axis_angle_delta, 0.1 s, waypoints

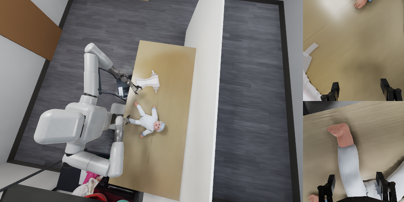R 219 34 138, 0 0 -100, 18 98 0, 72. L 279 389 111, 62 -26 -74, -56 -81 -18, 71. Camera 474 131 1166, -3 15 -99, 99 16 0

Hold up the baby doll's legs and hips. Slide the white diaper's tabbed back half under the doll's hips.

right position: 0.1 0.0 0.0; rotation: -0.69 -0.68 -0.25 0.2
left position: -0.1 0.9 -0.3; rotation: -0.17 -0.10 0.98 2.2; gripper: 7.2
